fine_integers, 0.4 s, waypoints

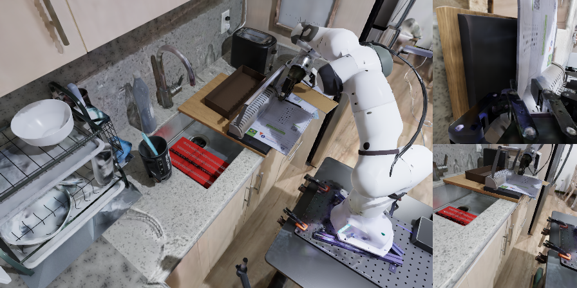R 484 -326 228, 3 81 -58, -1 58 81, 27. Camera 157 654 1074, 38 -52 -77, -81 -59 0
48404,-32582,22822,-15,27702,14192,2692

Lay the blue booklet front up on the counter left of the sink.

43694,-35851,25114,1435,27402,15531,4451
